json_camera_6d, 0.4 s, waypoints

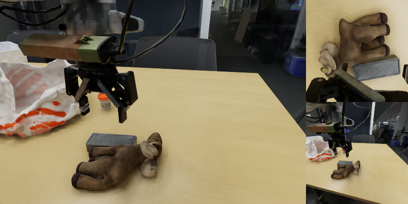R -104 33 429, 1 90 43, -94 -14 32, 88. Camera 352, -2 -89 -45
{"arm": {"position": [-0.104, 0.033, 0.429], "rotation": [-0.354, 0.405, -0.843, -0.935, -0.144, 0.323], "gripper": 0.088}}

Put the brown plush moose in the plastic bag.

{"arm": {"position": [-0.071, 0.051, 0.408], "rotation": [-0.412, 0.413, -0.812, -0.911, -0.170, 0.376], "gripper": 0.088}}
